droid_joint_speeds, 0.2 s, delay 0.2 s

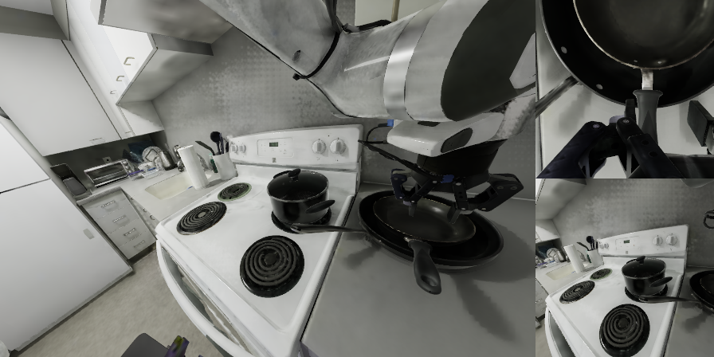R joints -41 13 -3 -107 7 130 146, 484 -445 152, 16 -5 -99, -26 -96 0, 50. Camera 160 -277 401, 81 42 -41, 36 -91 -21

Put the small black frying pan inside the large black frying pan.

[0.00, 0.00, 0.00, 0.00, 0.00, 0.00, 0.00, 0.43]
